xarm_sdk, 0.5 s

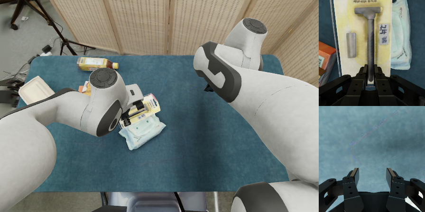R 641 -204 163, 1 14 -99, -99 12 0, 47. L 480 141 129, 1 1 -100, -88 -48 -2, 9. Camera 246 -19 852, 37 2 -93, 6 -100 0
right.set_servo_cartesian([640.6, -203.9, 163.3, 179.8, 8.0, -97.0])
right.set_gripper_position(470)
left.set_servo_cartesian([479.7, 141.1, 128.9, -179.0, 0.4, -61.6])
left.set_gripper_position(92)

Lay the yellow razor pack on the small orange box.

left.set_servo_cartesian([519.7, 205.4, 131.8, -179.6, 0.4, -71.7])
left.set_gripper_position(0)
